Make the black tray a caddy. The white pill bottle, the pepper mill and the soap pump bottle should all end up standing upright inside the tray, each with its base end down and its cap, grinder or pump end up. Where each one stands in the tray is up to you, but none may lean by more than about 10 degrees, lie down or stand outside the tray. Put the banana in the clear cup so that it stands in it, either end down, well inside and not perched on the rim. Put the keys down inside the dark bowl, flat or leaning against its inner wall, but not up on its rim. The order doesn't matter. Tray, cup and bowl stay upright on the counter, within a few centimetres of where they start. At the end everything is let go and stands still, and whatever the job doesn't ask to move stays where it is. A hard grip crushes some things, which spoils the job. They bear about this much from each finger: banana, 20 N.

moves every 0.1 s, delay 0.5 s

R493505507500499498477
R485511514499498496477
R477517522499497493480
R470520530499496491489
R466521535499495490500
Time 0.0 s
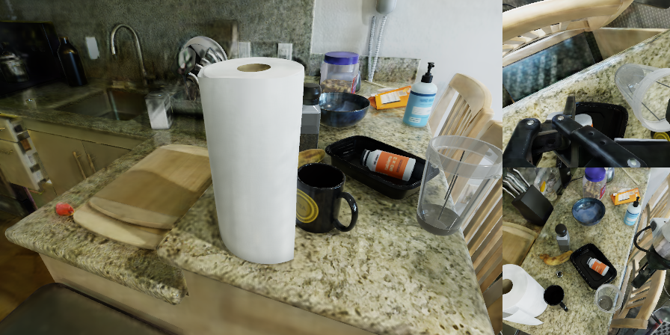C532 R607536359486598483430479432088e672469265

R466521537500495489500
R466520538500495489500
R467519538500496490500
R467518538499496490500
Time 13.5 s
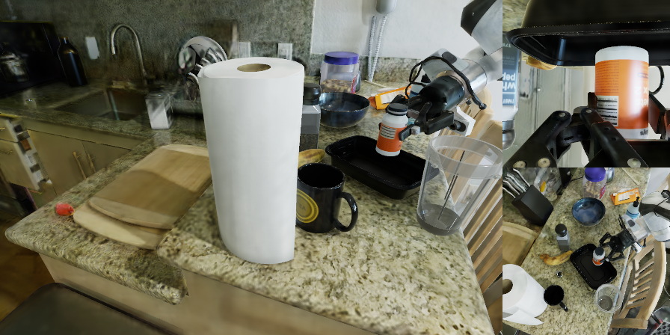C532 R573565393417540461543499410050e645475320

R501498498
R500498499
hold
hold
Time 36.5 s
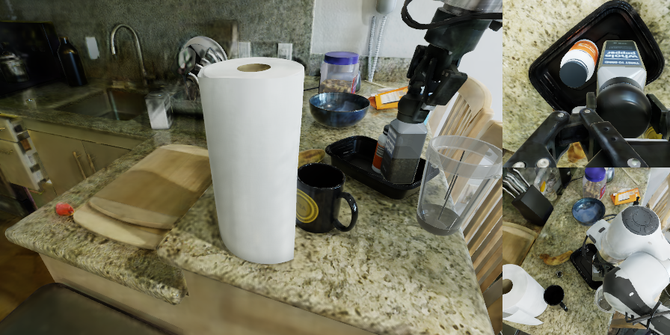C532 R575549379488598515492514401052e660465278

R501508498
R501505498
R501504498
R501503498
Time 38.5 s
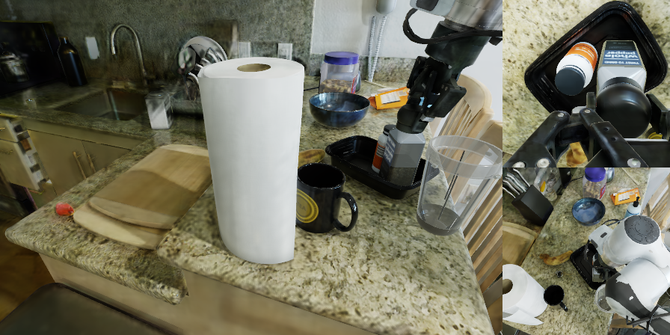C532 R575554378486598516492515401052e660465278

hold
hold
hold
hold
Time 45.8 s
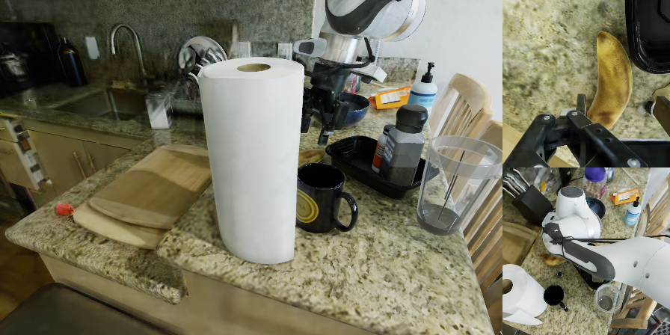C532 R534574403481598490543499410068e621483318

R498520501501498499500
R498516501
R498515502
R498514502
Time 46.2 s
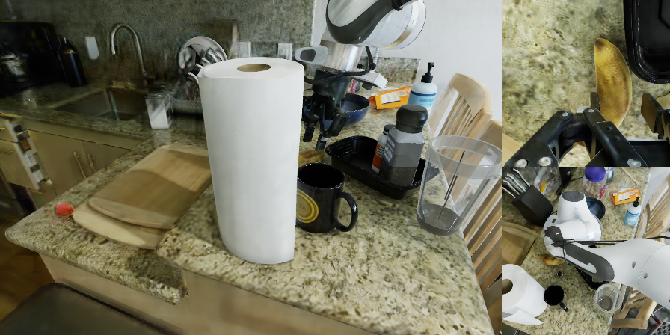C532 R535579403482598491543499410047e620483318

R498514502
R499515502
R499512502
R498510501
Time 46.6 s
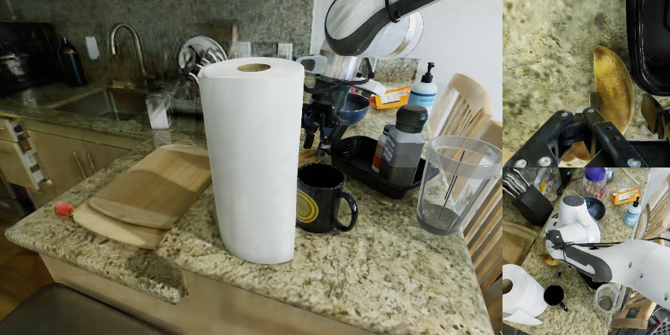C532 R536583403482598491543499410047e620484319

R498507501
R498506501
R498506501
R498506501
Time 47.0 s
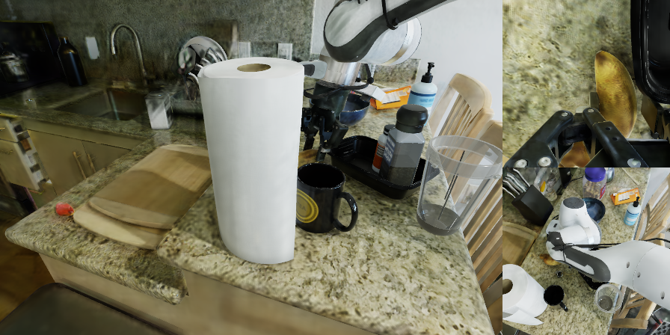C532 R536586403483598491543500410047e619484319

R498505501
R498504501
R499502501
hold
hold
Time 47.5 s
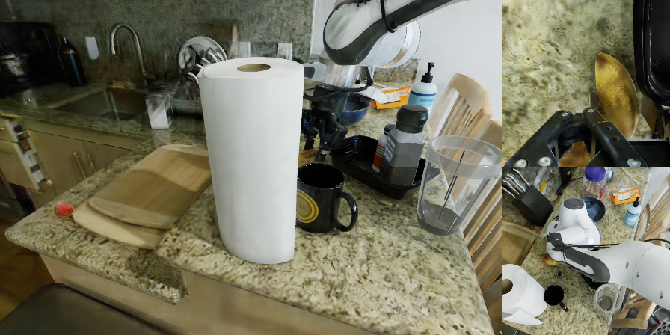C532 R536587403483598491544500410047e619484320

hold
hold
hold
hold
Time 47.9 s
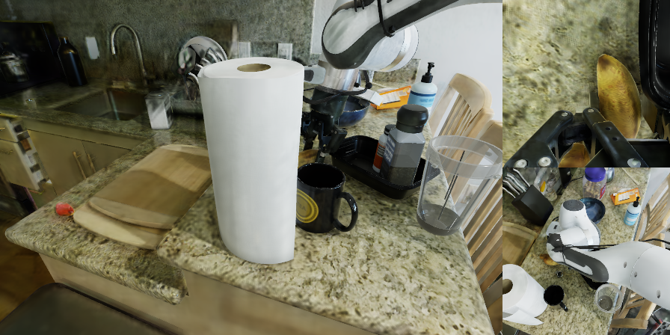C532 R536588403483598491544500410047e619485320

hold
hold
hold
R500499500500500500486
R500499500500500500486
R500499500500500500488
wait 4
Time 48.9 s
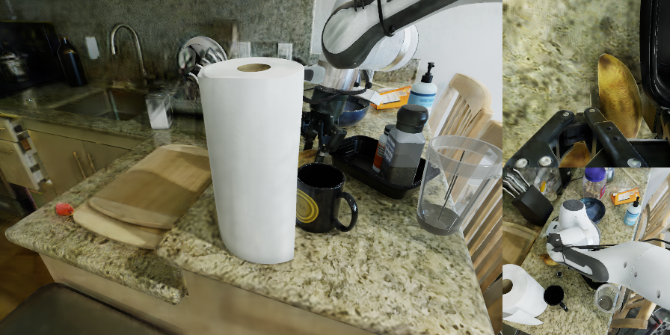C532 R535587403483598491544500410036e619485320

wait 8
R499489500
R497477501
R496465501501499497500
R497455501502498495500
R501450500505498491500
R504449499507498489500
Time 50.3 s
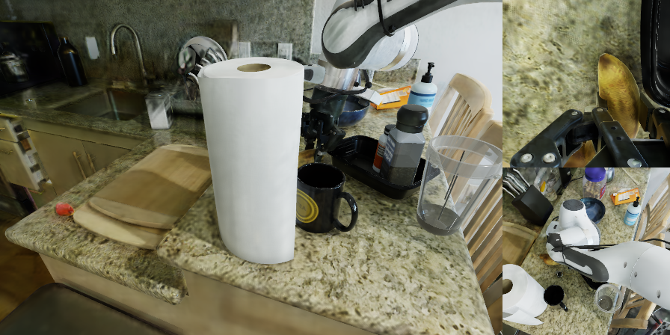C532 R535587403482598492544500410033e619485320

R506449498508498487500
R507450497509497486500
R509451496509497485500
R510452496509497485500
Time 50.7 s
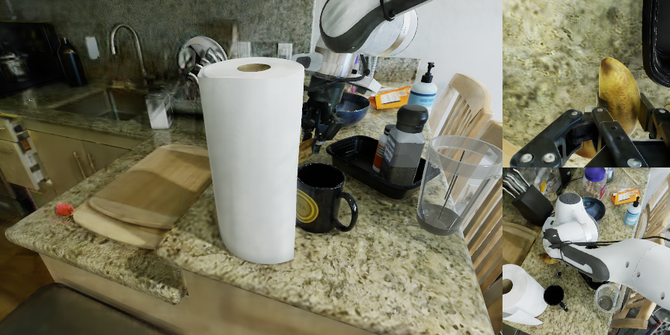C532 R533578404485599493547501412033e619484319

R512453494509498484500
R514453493509498484500
R516454490510498484500
R517454488510497484500
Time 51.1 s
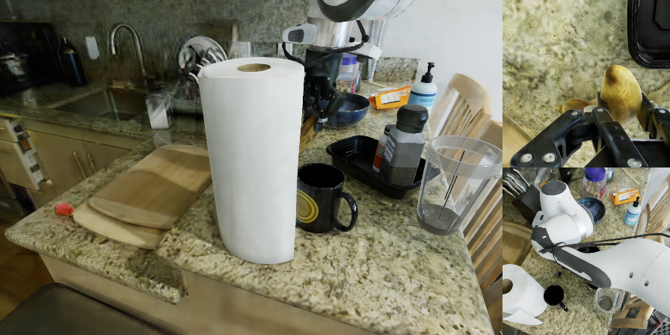C532 R534564403497600500552502415033e618483316

R520456485510497484500
R522457483510497483500
R525460480510498483500
R526462478509498484500
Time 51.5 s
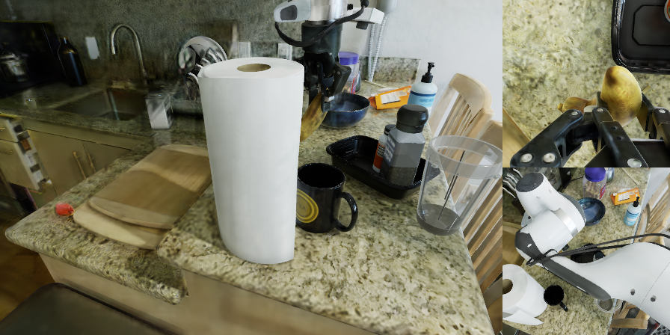C532 R537551401512599509557500418033e617482312

R527465475509498484500
R529467474509498485500
R531471472509498485500
R534474469508498485500
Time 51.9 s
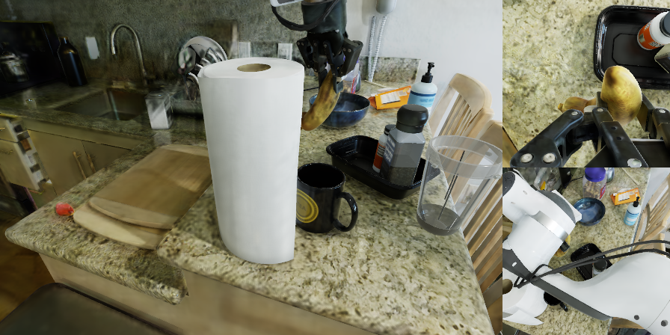C532 R542539395528594518561497421033e617480308

R535477467508498485500
R536478466508497485500
R536479465508497486500
R537479465508497486500
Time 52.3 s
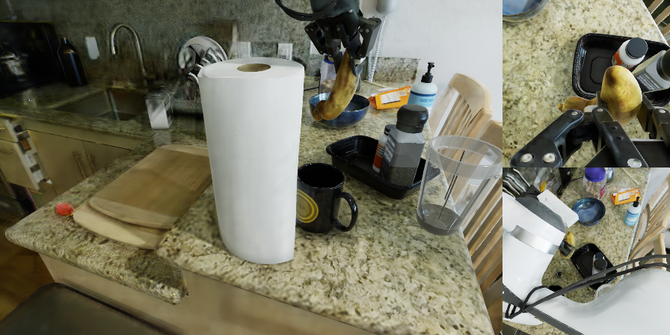C532 R548530388541587526564493423033e618477303

R537479465508497486500
R537479466509497486500
R536479466509497486500
R536479466509497486500
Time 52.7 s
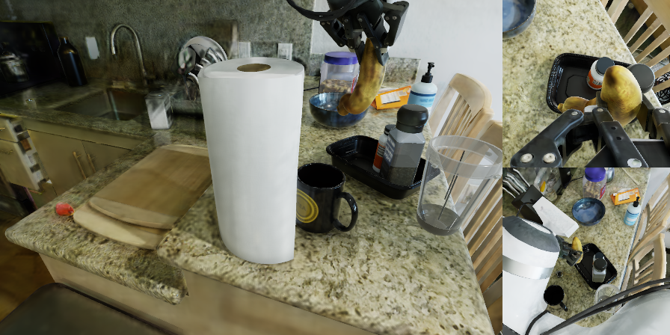C532 R556524379553579532565487425033e622474297

R536479466509497486500
R536478467509497486500
R536478468509497486500
R535479470508497486500
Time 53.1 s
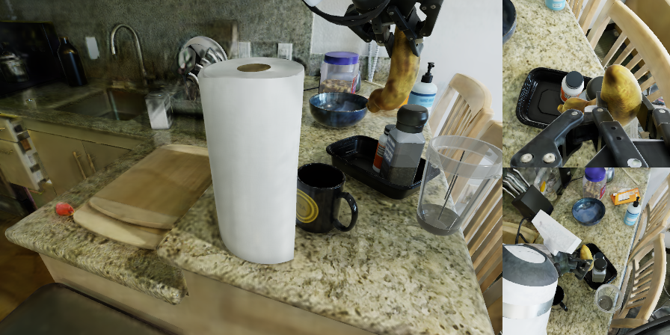C532 R564519369562568538566481427033e627471292

R527483478507498490500
R525485481507498491500
R523486484507498492500
R522486485507498492500
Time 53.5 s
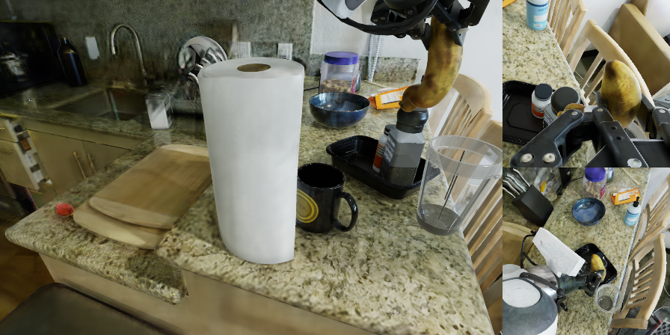C532 R572513359570557543564474428033e632469288

R519487486506498493500
R515489491505498495500
R513493494505499496500
R511497496505499497500
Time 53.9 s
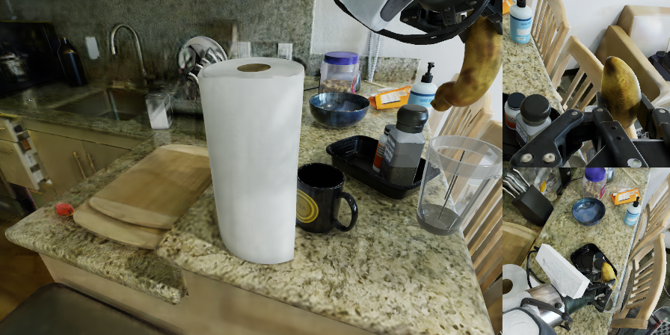C532 R578510352575548546563470428033e635468285

R511499496505499497500
R510500495505499497500
R510500495505499498500
R510500495505499498500
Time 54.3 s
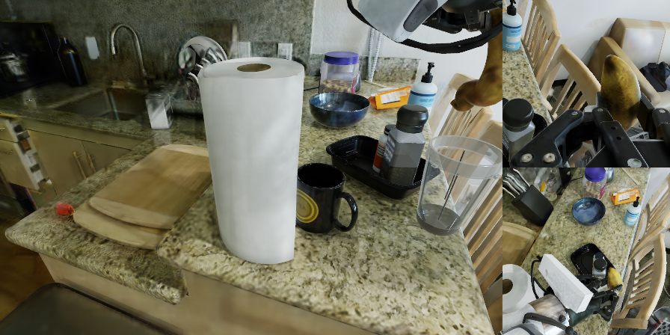C532 R581509348577543547562468428033e637467284

R509498496505499499500
R508496497505499500500
R507494498505499500500
R506493498505499500500
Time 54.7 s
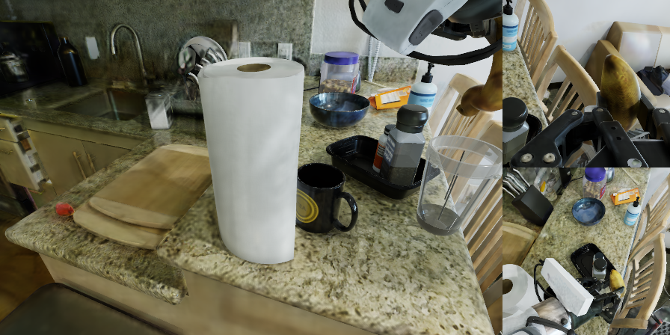C532 R583511347578540547561466428033e638467284

R505493499505499501500
R505494499505499501500
R505494499504499500500
R504496499
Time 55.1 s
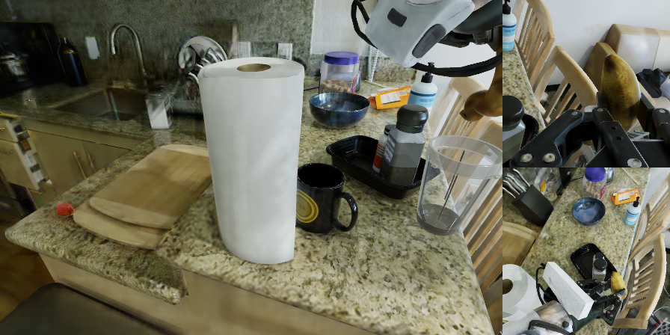C532 R583512347579539548560465428033e638467283

R502498500
hold
hold
hold
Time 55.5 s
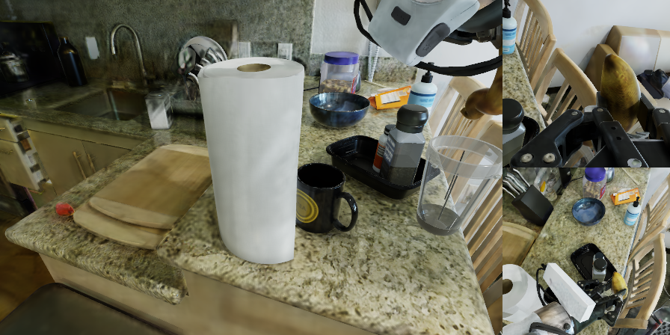C532 R584511347578538549561468428033e639467283

hold
hold
R498505501495502505500
R498509501491503509500
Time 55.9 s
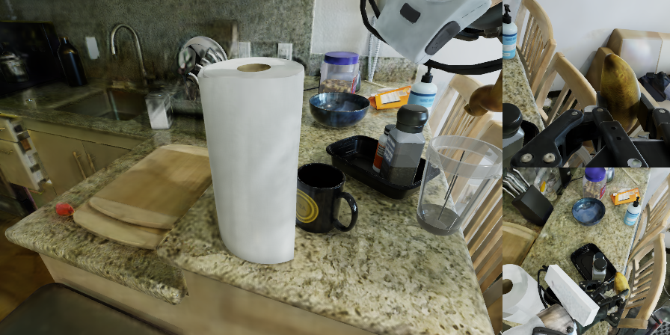C532 R585510346578537550561469428033e641466283

R497515502485504514500
R496519503481505518500
R496523503480505519500
R495527503480504518500
R495534501485502513500
R494539500490501509500
R495545499494500505500
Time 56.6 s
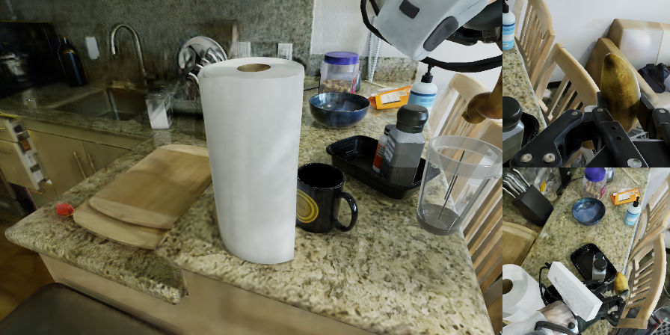C532 R585514346577547544561468428033e642466283

R497549497496500504500
R498551497497500503500
R498550498497501503500
R498538498497501503500
